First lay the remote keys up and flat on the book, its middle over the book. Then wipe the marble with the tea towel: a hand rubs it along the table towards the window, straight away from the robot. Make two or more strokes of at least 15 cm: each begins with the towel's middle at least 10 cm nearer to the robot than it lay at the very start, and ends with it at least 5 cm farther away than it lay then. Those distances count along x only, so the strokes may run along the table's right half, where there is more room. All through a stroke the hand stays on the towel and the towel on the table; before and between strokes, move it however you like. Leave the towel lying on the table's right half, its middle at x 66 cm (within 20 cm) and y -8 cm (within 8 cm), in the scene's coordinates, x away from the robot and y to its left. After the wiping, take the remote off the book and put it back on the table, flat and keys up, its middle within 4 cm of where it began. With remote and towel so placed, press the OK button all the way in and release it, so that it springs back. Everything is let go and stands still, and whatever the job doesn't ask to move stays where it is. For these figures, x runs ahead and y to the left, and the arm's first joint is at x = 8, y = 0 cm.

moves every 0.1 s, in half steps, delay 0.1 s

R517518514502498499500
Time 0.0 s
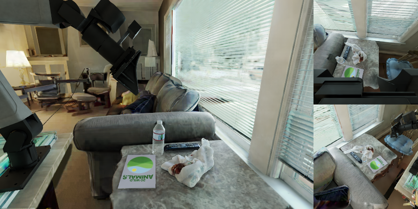C516 R489526367572568515523498403074

R534538527502494499500
R548560540504492501500
R554584546503490503500
R554594546504490505500
R538568534506492505500
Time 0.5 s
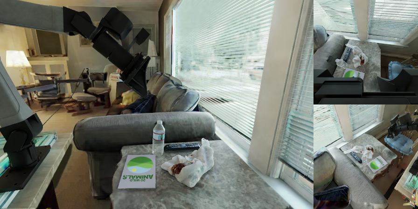C516 R496532372573566518526498404074

R539560538506490500500
R544560541506490500500
R550578547507488502500
R535576539504490505500
R533576538504490505500
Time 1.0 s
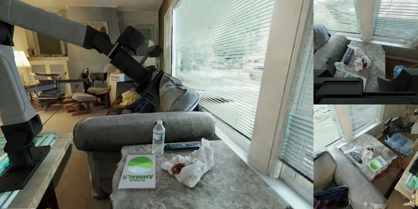C516 R506541379573565524531500405074

R536572541505488503500
R546578548507488502500
R533570538506490505500
R533566540505488503500
R540558542506488500500
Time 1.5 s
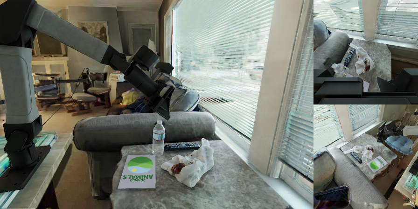C516 R513552385570565528535502406074

R551566549506486498500
R540556542504488501500
R540552542506488498500
R545550545507488496500
R556558552507486496500
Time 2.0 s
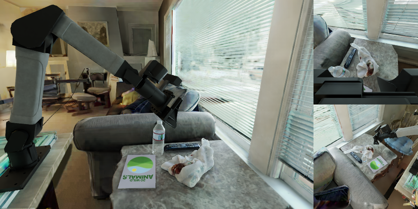C516 R521563392569564534540505409074

R540554542504488499500
R536558541504488501500
R538558543504486499500
R551564549505486496500
R535558539504488499500
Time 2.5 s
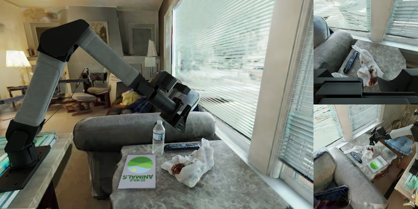C516 R531572399568562539545508411074

R530564541503486501500
R531566545503486501500
R542572554504484499500
R526564542503486501500
R518570545503486503500
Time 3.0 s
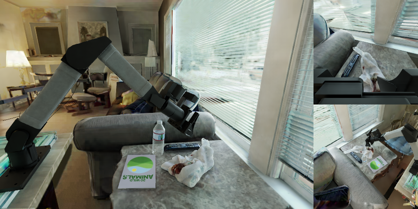C516 R540582407567559545550509414074

R517572549503486503500
R527578561504486501500
R513570548503488501500
R503576551501488504500
R504576553501488504500
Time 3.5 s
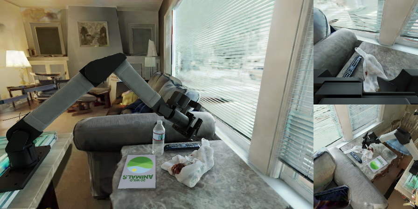C516 R545591416565557550555511417074

R513580563503486503500
R503570549503488503500
R493572544502488506500
R489566539502490506500
R495562539502492506500
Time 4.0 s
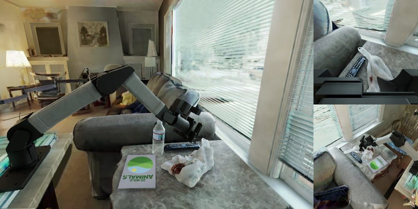C516 R548599425563556555559512420074

R490560536502492506500
R486558529502492506500
R483554520500494508500
R486554515500496508500
R488550514500496508500
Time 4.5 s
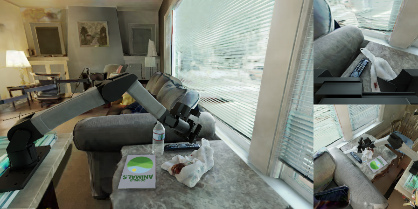C516 R550604432561554558563512423074

R486550515500496508500
R482552516499496509500
R480556517499496511500
R479556513499496511500
R478552505497496511500
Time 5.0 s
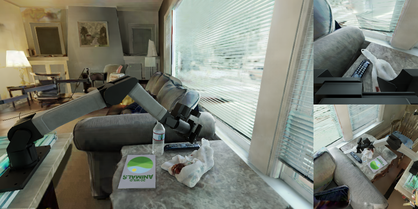C516 R551605435562552559564512424074

R477550499497496511500
R479548498497498511500
R479546498497498511500
R480546496497498511500
R480544496497498509500
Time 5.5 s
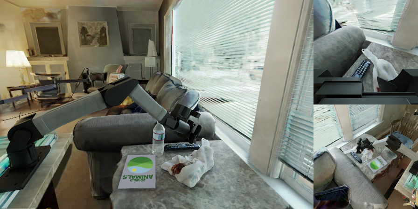C516 R551606435561552560564512424074

R482534497499498509500
R489518499
R494504500
hold
hold
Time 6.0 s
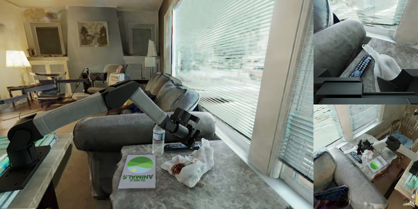C516 R548612435558555560564515425074

hold
R489506518496500501500
R480516536495498504500
R472526551492498507500
R472534553492498507500
R476536539490500507500
R486540517492504507500
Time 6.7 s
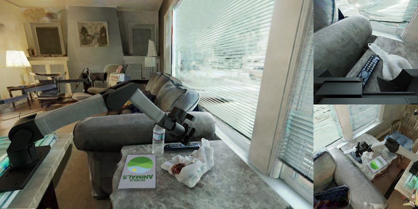C516 R543614444554558561567515427074

R496538501493506504500
R504534492496508501500
R508526491496508499500
R511514495497506499500
R515508495499506496500
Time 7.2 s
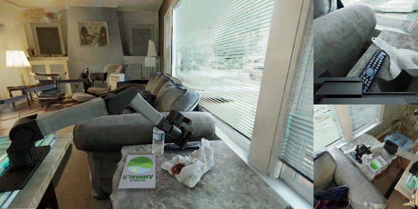C516 R539621447551562560566516427074

R516508497499506496500
R514512498499506496500
R511518496499506496500
R509516495
R510508497
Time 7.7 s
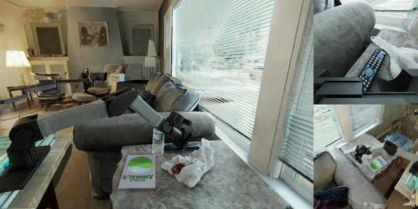C516 R540624447552562559566516426074

R513500500500504494500
R515496500500504494500
R515496500500504494500
R513496500500504494500
R513496500500502494500
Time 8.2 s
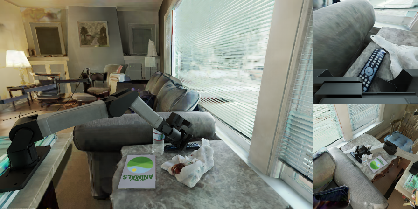C516 R540625446552562558565515426074

R511496501
R508496500
R504496501
hold
hold
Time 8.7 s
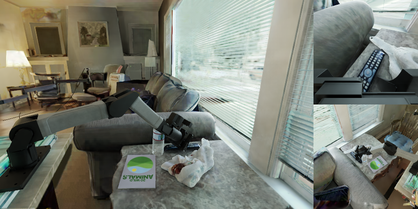C516 R541624446554561558564514425074

hold
R508490491497504499500
R516478485492508496500
R518484471488512495500
R518486465484514497500
R515486468484512497500
R511490469485512498500
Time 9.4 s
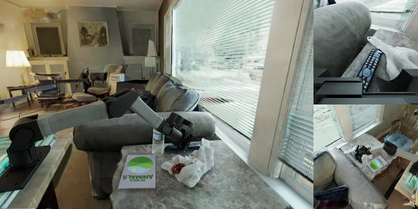C516 R542625445557561555562511423074

R509490468485510498500
R506492467484510501500
R506492467484510501500
R504494465484510503500
R504496465484510503500
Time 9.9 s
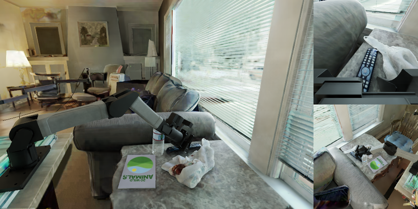C516 R544625442561563548558505419074

R503494468484508503500
R501494470487508504500
R501492475489506504500
R500490479490504503500
R500488481492502502500
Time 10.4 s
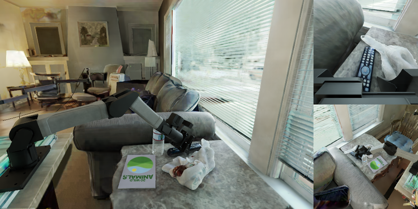C516 R544626440563565544556502417074

R501488483493502504500
R499488484493502504500
R500488485495502504500
R503488491
R505488496
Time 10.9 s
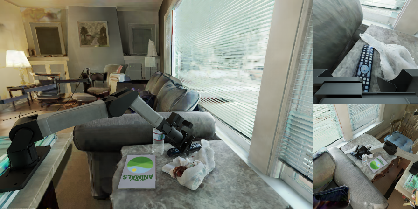C516 R544626438561568541555500417074

R506490500
R506490505
R504494505
R502494508
R502496508
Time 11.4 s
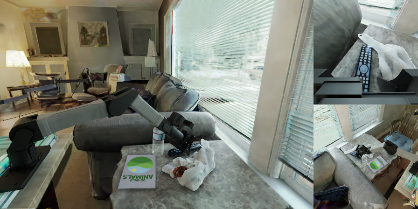C516 R544626437561568540555500416074

R502496508
R502496508
R502494508
R502496506
R502496506
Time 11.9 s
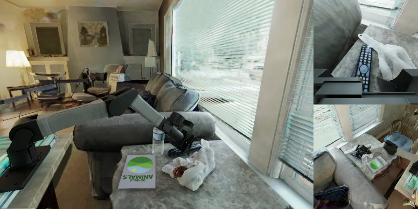C516 R544625437561568540555500416074

R501498504
hold
hold
hold
hold
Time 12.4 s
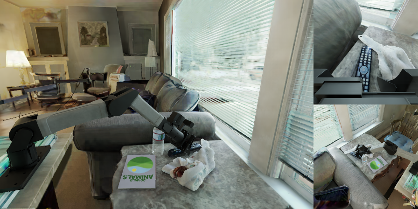C516 R545625437562567540555500416074

hold
R499500503500500500460
R499500503500500500460
R498500501500500500460
R500500500500502500460
R500500500500502500460
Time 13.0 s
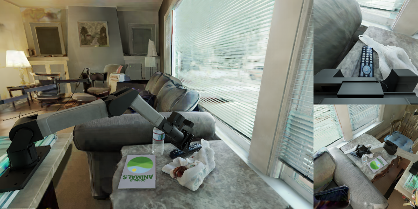C516 R545625437562567541555500416046

R500500500500502500460
R506468500501500497490
R513434502505500494490
R521402506506498492490
R532374515508498487490
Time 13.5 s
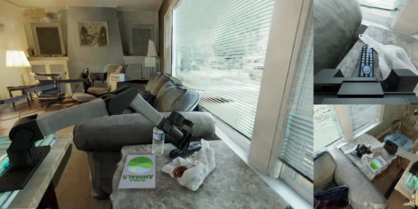C516 R544623437561568540555500416046

R535354510508496485490
R525350501507494489490
R505368475503492495490
R489386457499492498490
R466432437498492501490
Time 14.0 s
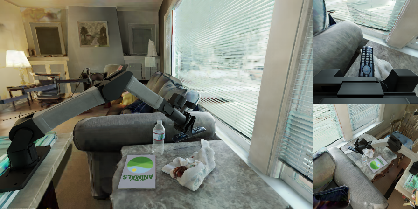C516 R548597437565562544556500417046

R455466430498490501490
R459490442498490501490
R465494448501490496490
R468486451503490491490
R475472460507490487490
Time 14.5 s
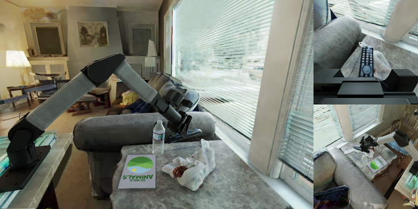C516 R536595422560568543558500419046

R483460459508490485490
R487456458509490482490
R488460462509492482490
R483468457508492485490
R477474455506490486490
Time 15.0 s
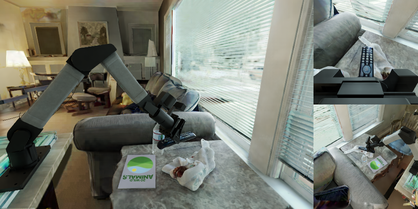C516 R527594410559567545560500420046

R479478458505490488490
R476478455505490488490
R474478456506490486490
R473480460505490488490
R466484465505488488490
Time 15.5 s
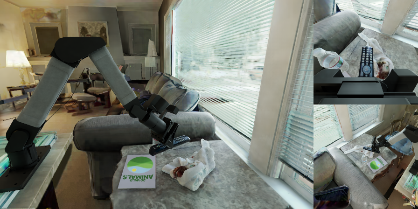C516 R517593398558567546562500421046

R461488468505488488490
R461488475505488488490
R452496488503488491490
R450500501503488491490
R449502510503488491490
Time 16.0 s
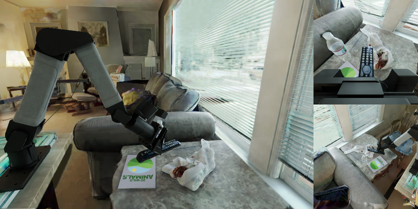C516 R506595391557567548564500423046

R448512520505490494490
R448520535505490494490
R446524542503490497490
R466516532503494497490
R473526529505498494490
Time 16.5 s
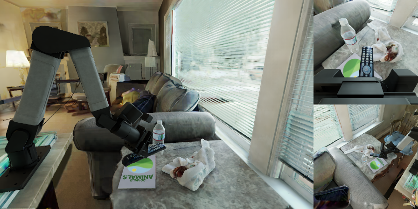C516 R489600393551569551570501428046

R475538529504500492490
R474546525503502495490
R475568520
R492570513
R507568510505504494490
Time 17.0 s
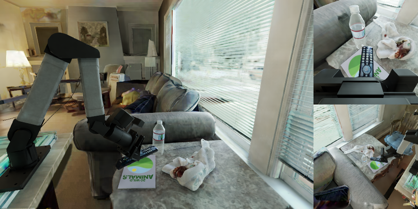C516 R481608397550569552572501430046

R511544509504504492490
R519530513505502490490
R524524516507502489490
R521530514506502492490
R514532510505502494490
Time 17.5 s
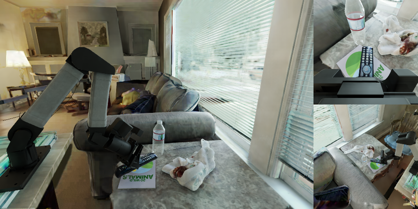C516 R481617396551569552571501429046

R514528510503502495490
R514520510505502494490
R514520512503500495490
R514520510
R511526509
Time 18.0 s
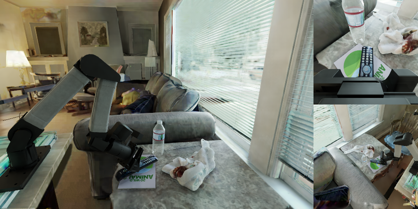C516 R481621397552568552570500429046

R509526508
R506522506
R506516505
R506512506
R506512506
